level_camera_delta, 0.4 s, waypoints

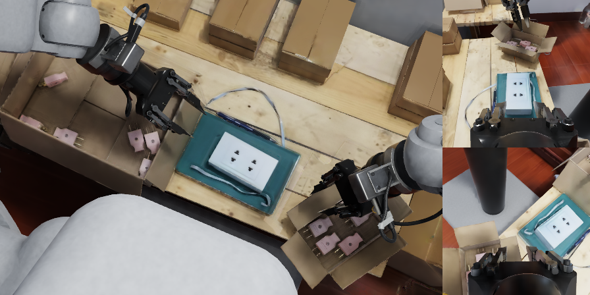R 167 1100 122, -42 90 -12, -41 -7 91, 32. L -46 1094 261, 62 71 -34, -49 0 -87, 46. Camera 1256, 0 98 19, 100 0 0

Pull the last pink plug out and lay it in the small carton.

done
